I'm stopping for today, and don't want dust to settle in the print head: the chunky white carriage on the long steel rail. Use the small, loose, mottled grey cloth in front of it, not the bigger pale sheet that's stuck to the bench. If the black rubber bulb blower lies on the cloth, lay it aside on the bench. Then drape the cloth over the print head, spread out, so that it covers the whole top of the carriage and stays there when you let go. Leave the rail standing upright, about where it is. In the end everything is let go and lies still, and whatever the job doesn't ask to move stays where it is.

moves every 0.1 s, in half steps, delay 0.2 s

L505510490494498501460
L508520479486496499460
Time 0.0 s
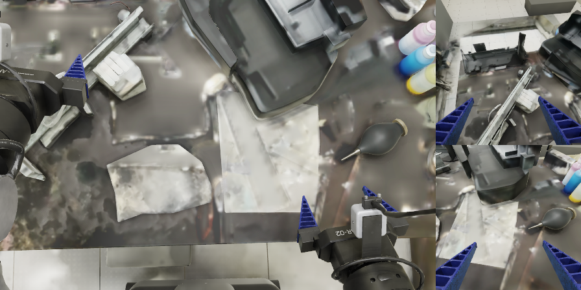C581 R556684257488560579599499516104e574618141 L443654305509560579599500489103e435648199

L524542454472494499460e477494514
L532558435460492500461e474494522
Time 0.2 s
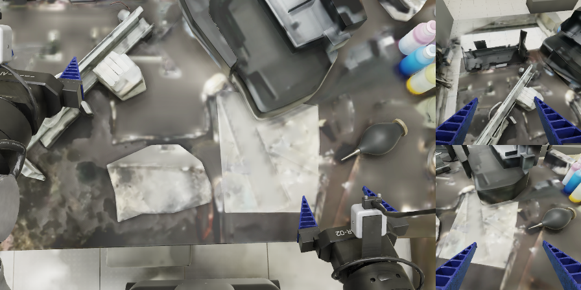C581 R556684257488560579599499516104e574618141 L443656304508563577599500490080e434648200

L537570420452492502473
L539574418448490501488
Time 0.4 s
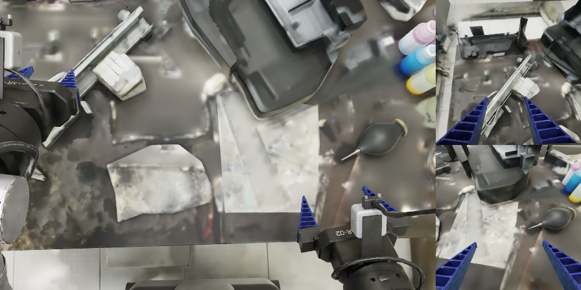C581 R556684257488560579599499516104e574618141 L445661298506572569600497494051e433648201

L543578416446490499500e387454564
L541578416448490501500e316410595
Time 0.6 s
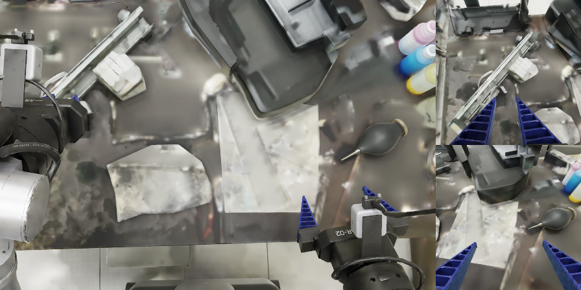C581 R556684257488560579599499516104e574618141 L448669290503583556600497498032e432647204

L521588404440490507500e352410596
L519596394436488508500e429434579
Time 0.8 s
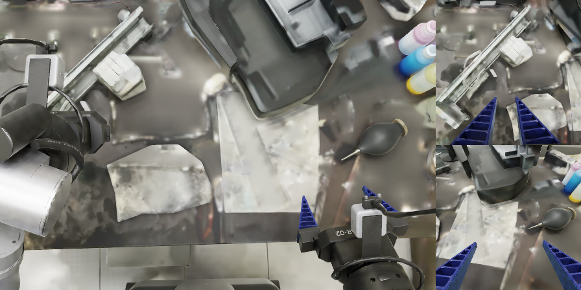C581 R556684257488560579599499516104e574618141 L455674284505590543600493501031e426644210

L509570427455490508500
L518548450468494503500
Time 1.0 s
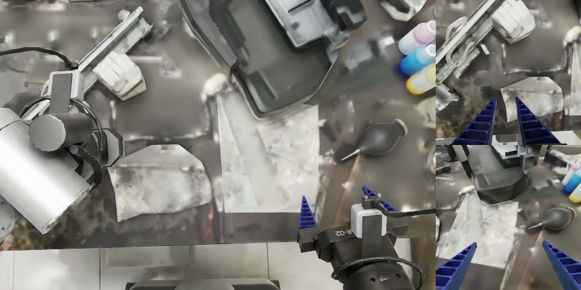C581 R556684257488560579599499516104e574618141 L458683273503597522600495507031e413636218

L513532467478496502500e502490522
L506520479486498501500e492484521
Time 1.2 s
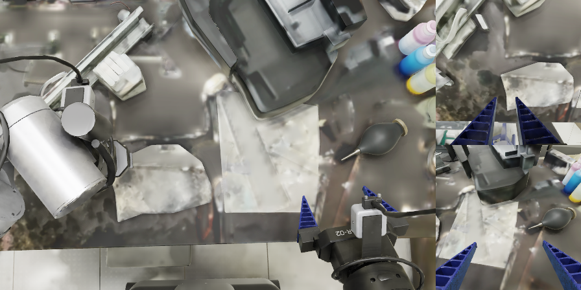C581 R556684257488560579599499516104e574618141 L459689267501600508599498510031e413634222

L499508492
L498504498
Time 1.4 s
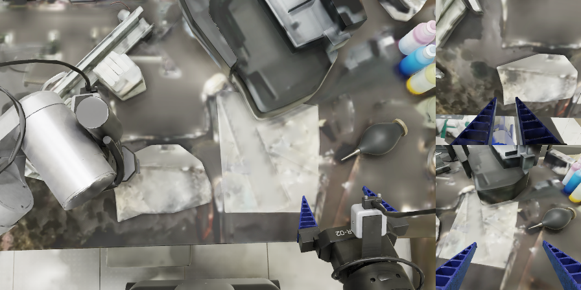C581 R556684257488560579599499516104e574618141 L461692263501600501599499512031e413633224

hold
hold
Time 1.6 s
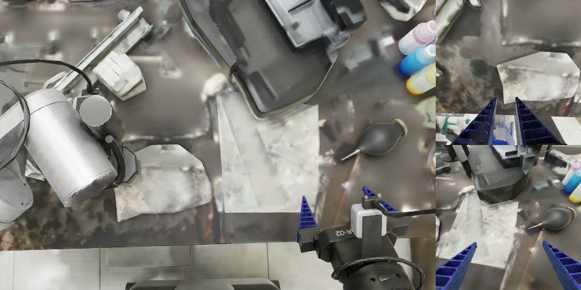C581 R556684257488560579599499516104e574618141 L461693263501600499599500512031e413632225

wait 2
L493516491
L488532481
L486554473500498502500
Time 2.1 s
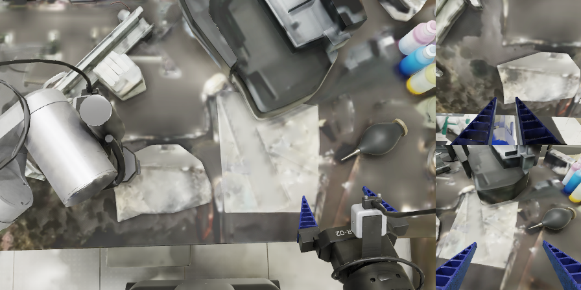C581 R556684257488560579599499516104e574618141 L461693263500600500599500512031e412633224

L488564477e477492486
L492560483e480488498
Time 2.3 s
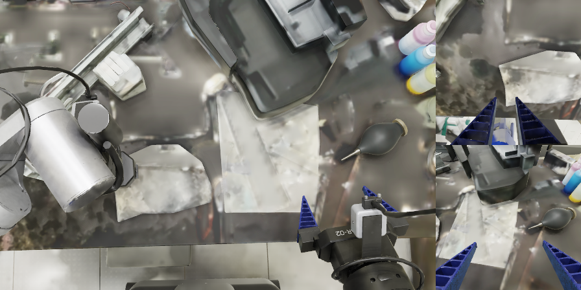C581 R556684257488560579599499516104e574618141 L460697261500600500599500512031e411633222

L491548495
L498532498
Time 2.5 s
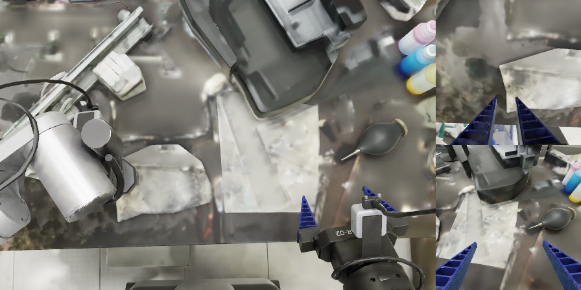C581 R556684257488560579599499516104e574618141 L459704259500600500599500513031e409633221

L502522496
L502510498
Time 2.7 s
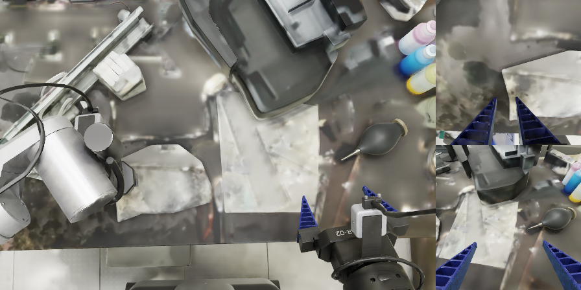C581 R556684257488560579599499516104e574618141 L458708259500600500599500512031e409632221

L502506496e497494506
L502504496e497494506
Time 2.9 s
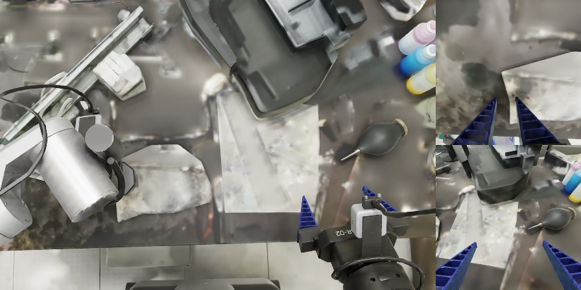C581 R556684257488560579599499516104e574618141 L458709259500600500599500512031e409632221

L502502496
L500502496
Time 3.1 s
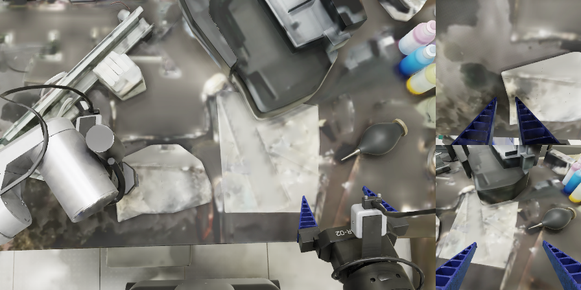C581 R556684257488560579599499516104e574618141 L458710259500600500599500513031e409632221

L500502496
hold
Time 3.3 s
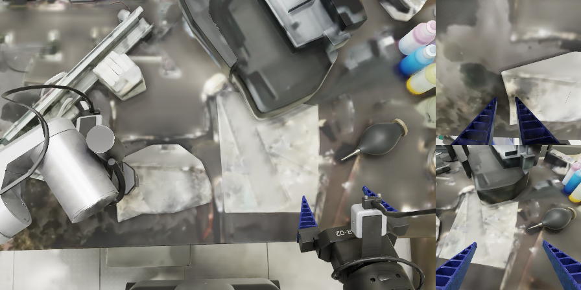C581 R556684257488560579599499516104e574618141 L458710259500600500599500512031e408632221

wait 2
L500502498498500500469
L500502498498500500469
L496502500500500502482
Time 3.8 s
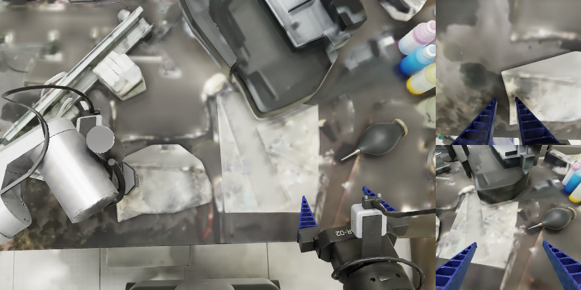C581 R556684257488560579599499516104e574618141 L459710259500600500599500512024e409632221

L494500501500500502491
L496500500500500502491
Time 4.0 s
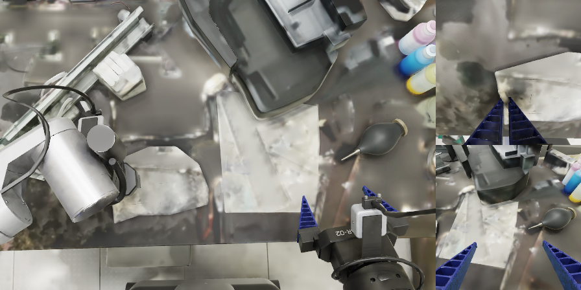C581 R556684257488560579599499516104e574618141 L459710258500600499599500512009e409632221

L496500502500500502491
L496500502
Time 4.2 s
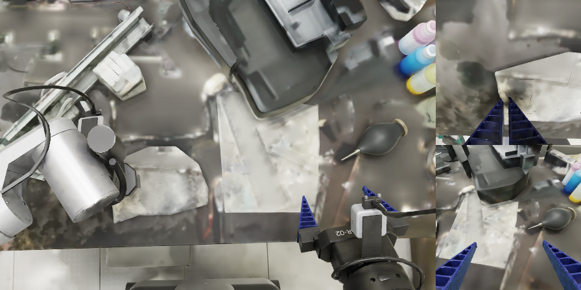C581 R556684257488560579599499516104e574618141 L459710258500600499599500512009e409632221

L496500502
L496500502
L496500502
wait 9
L503486506500506500491
L507472509500510500491
L524440522502522500491
L535414531504532498491
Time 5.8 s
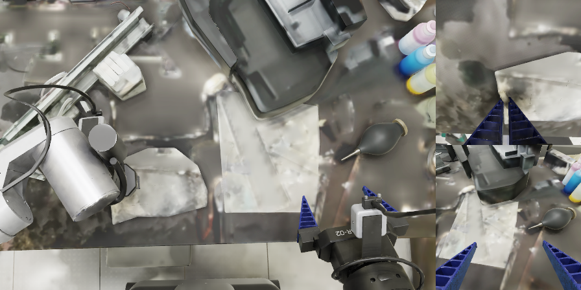C581 R556684257488560579599499516104e574618141 L459709258499600498599501510009e409632222

L545404550506542497491e511448581
L546406562504544498491e520436593
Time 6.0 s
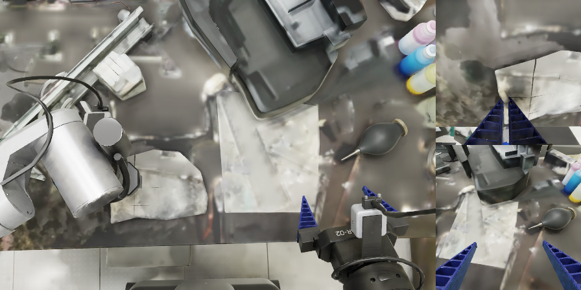C581 R556684257488560579599499516104e574618141 L461703259499600498600501501009e410630226

L540420585504550500491
L539436595504554500491
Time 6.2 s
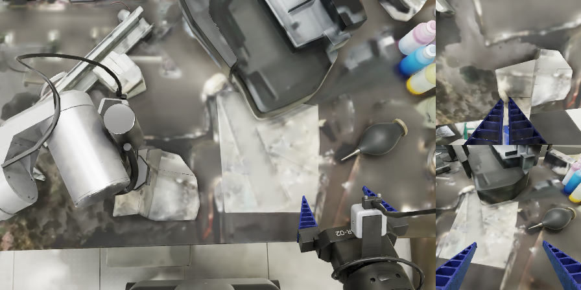C581 R556684257488560579599499516104e574618141 L466694263500600498599500486009e412625234

L541446601504552500491
L539452603502550500491e556428569
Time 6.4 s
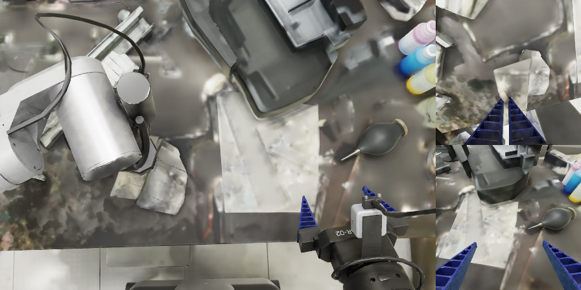C581 R556684257488560579599499516104e574618141 L469686272500600499594500467009e416619242

L517458603504542502491e545424558
L492458607509534507491
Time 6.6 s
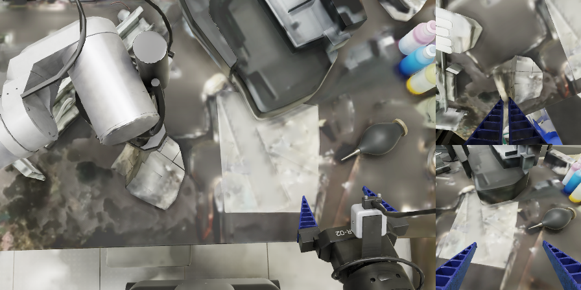C581 R556684257488560579599499516104e574618141 L473682281500600499586500449009e421613249

L462470590511518513491
L445476577515504515491
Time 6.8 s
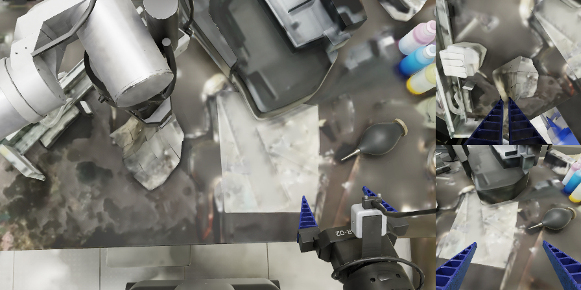C581 R556684257488560579599499516104e574618141 L474678291498600501577502436009e425606255

L432490570515500513491
L434498568513500511491
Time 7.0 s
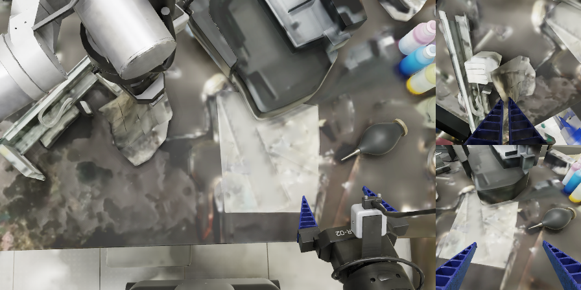C581 R556684257488560579599499516104e574618141 L469675300493600505573508433009e427603257

L435510564511498511491e499482506
L437518562511498511491e505488506
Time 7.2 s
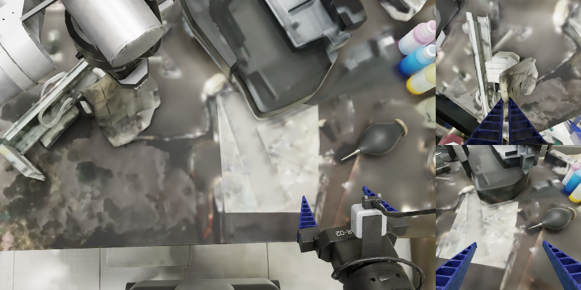C581 R556684257488560579599499516104e574618141 L462675307489599510573515433009e427601257

L441526558511500511491
L449532553511500509491
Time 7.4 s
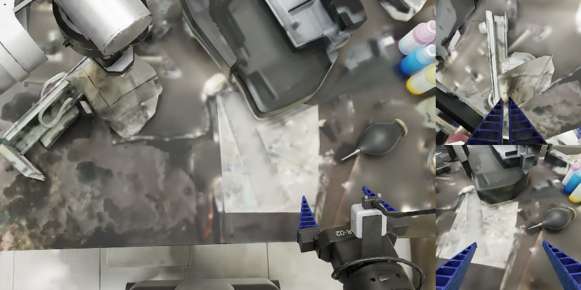C581 R556684257488560579599499516104e574618141 L456677313485598513572520434009e427600257

L458540544509500507491
L459542538507498507491
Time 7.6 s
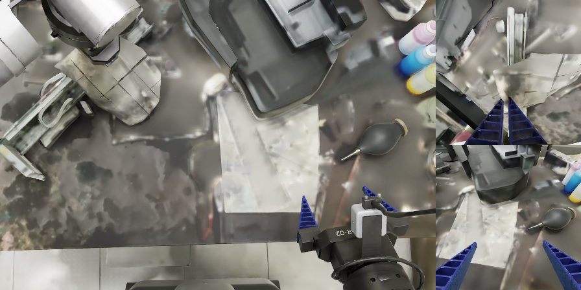C581 R556684257488560579599499516104e574618141 L449680319481597517571526435009e428600258

L469536531507500507491
L476530526507500505491
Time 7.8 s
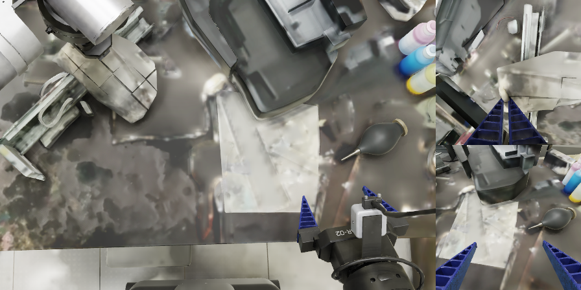C581 R556684257488560579599499516104e574618141 L445684323478596520571530436009e430602258

L486520517
L491510511502500502491
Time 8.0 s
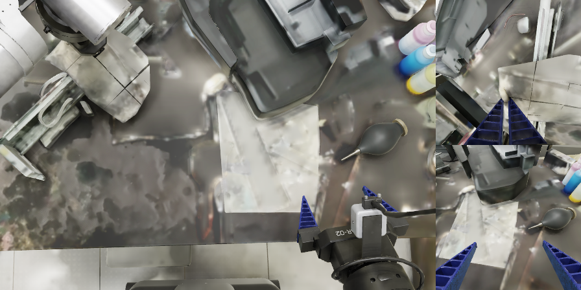C581 R556684257488560579599499516104e574618141 L442688326476594522570533436009e432603258

L499502508
L505498506
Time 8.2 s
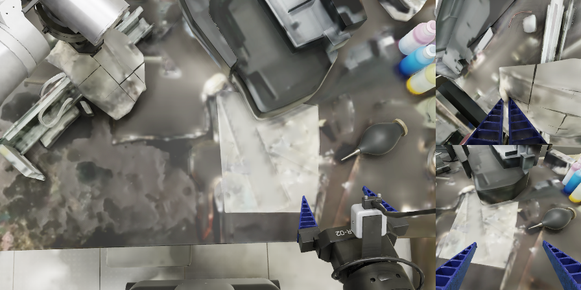C581 R556684257488560579599499516104e574618141 L440690327474594523570534437009e433604258

L506496503
L506496503
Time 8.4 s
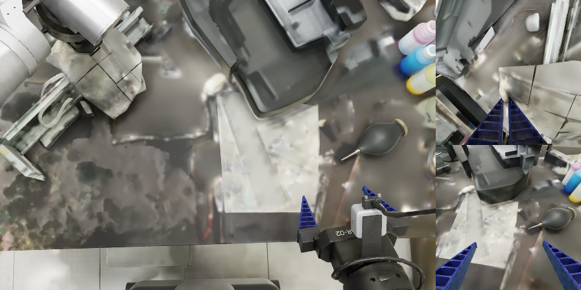C581 R556684257488560579599499516104e574618141 L439691327474594523569535437009e434604258

L506496503
L504496504
